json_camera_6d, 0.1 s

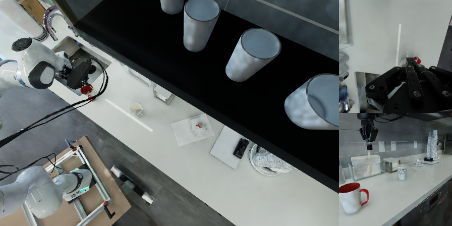R -493 -172 796, 9 21 98, -48 86 -14, 3. Camera 982, 0 -30 -95
{"arm": {"position": [-0.493, -0.172, 0.796], "rotation": [0.871, 0.460, -0.173, -0.484, 0.864, -0.140], "gripper": 0.003}}

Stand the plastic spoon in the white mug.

{"arm": {"position": [-0.532, -0.188, 0.805], "rotation": [0.866, 0.457, -0.204, -0.489, 0.858, -0.158], "gripper": 0.000}}
